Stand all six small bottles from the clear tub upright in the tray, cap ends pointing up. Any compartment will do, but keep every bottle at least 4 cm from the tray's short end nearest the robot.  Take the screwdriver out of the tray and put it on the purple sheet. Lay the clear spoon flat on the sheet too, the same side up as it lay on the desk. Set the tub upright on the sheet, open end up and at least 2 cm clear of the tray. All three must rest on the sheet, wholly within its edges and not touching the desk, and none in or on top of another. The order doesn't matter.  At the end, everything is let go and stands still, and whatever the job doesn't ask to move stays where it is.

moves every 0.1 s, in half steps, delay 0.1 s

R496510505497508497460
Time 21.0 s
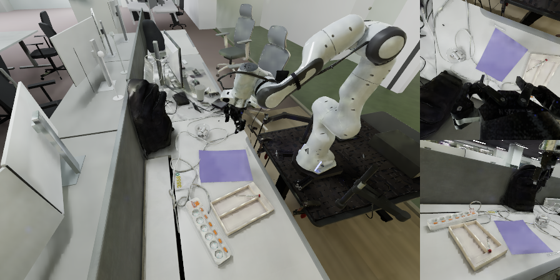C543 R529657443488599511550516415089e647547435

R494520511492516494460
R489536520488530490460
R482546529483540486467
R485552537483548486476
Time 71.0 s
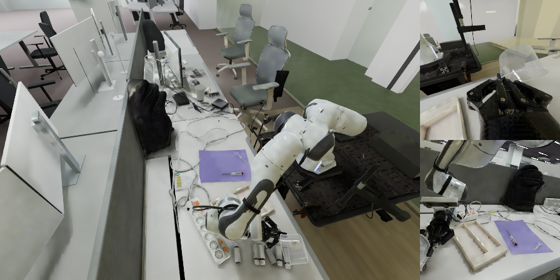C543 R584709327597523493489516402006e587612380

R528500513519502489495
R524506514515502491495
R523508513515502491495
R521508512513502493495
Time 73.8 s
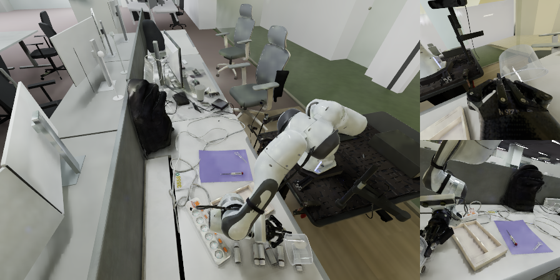C543 R588704326598521494489525404006e590606379

R492402555501488552495
R479434580497488552495
R474464600492490548495
R472490608489490542495
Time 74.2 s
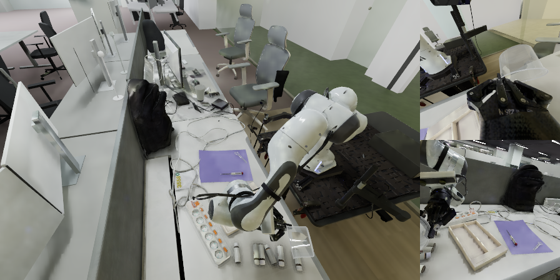C543 R583691330591541500490522403006e598589381

R469508611489490540495
R469512611489488540495
R469510606489488540495
R468504603487486541495
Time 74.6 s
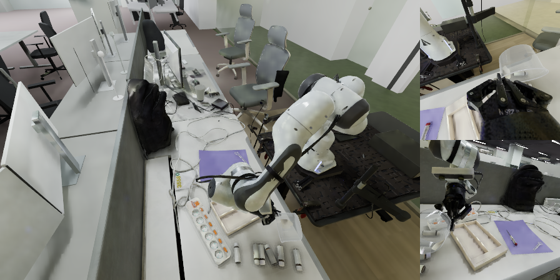C543 R575692344582557500490515402006e602578387

R467500602487486541495
R468498600487484541495
R468496600487484541495
R468498600487484541495
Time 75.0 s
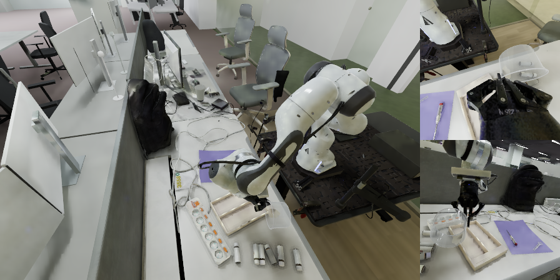C543 R567693356571571500492508401006e606570393

R468498600487484541495
R468498600487484541495
R469498599487484541495
R470496597486484540495
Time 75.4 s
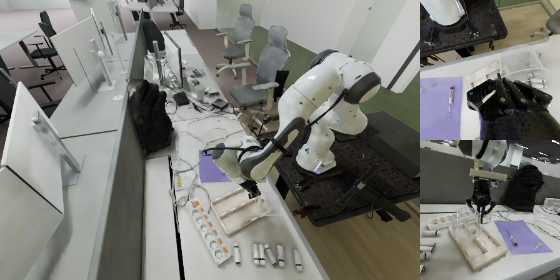C543 R559694369556583499496502400006e611563399

R469496596486484540495
R466496596486482540495
R466494596487482538495
R465494595487482538495
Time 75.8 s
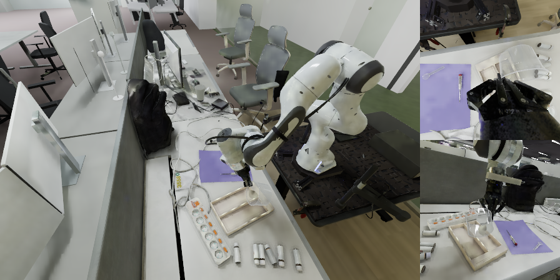C543 R551695382541591497501496400006e614558407

R466494593487482541495
R465494590487482541495
R467494589487482541495
R467494589487482541495
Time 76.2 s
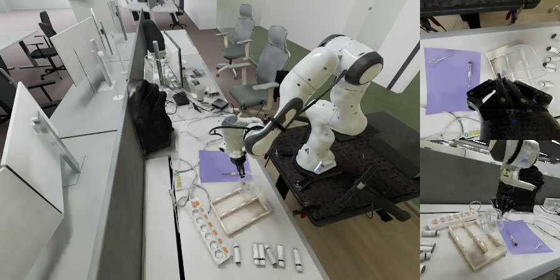C543 R543696395524597493508491401006e617555413

R466494586487482538495
R466492583486482540495
R463492578486484540495
R463492578486484540495
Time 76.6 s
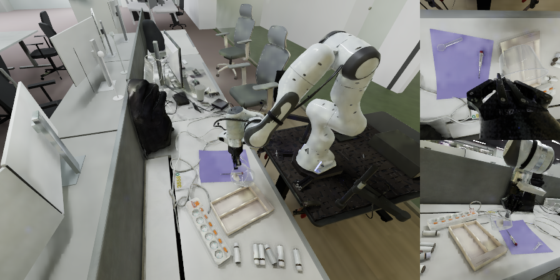C543 R535697409507599489516488402006e618553419

R461494579487484541495
R460494581487484541495
R457496581490484541495
R456498583493484541495
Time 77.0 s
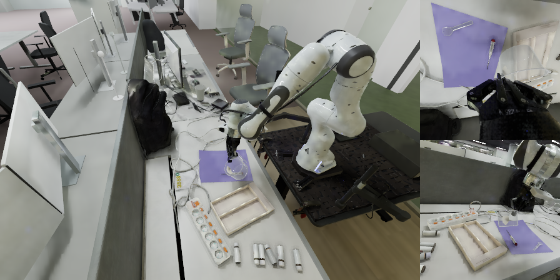C543 R527697420490597480523483404006e617553422

R455502587496484540495
R451504589497484539495
R446506592498484537495
R444506591498484537495
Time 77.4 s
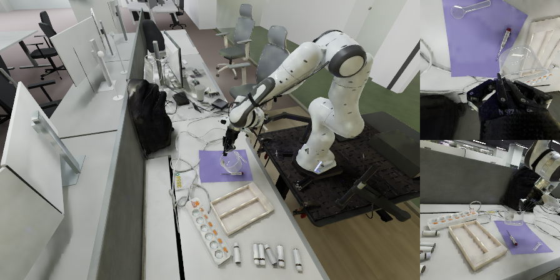C543 R521696432472592472531481407006e614555425

R444508586497484536495
R445508584495484535495
R446510585495486535495
R446512585495486535495
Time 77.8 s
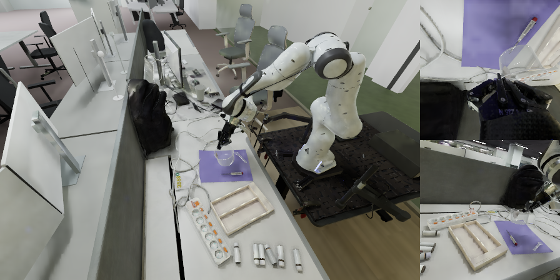C543 R512696445458584466540484410006e608558429

R452528582496486533495
R458542574497488529495
R467552563500490523495
R482560542501492514495
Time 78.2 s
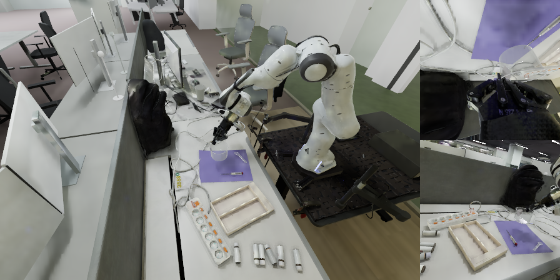C543 R505698456446574460546486412006e600563434

R491558524504494508495
R498554509505496504495
R500544503
R504536501
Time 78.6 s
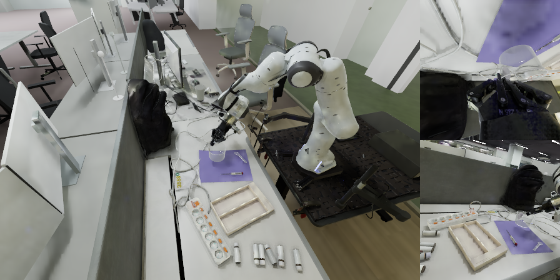C543 R502706460444572459549488413006e593569436

R505528504
R506526505
R509524505
R509526505
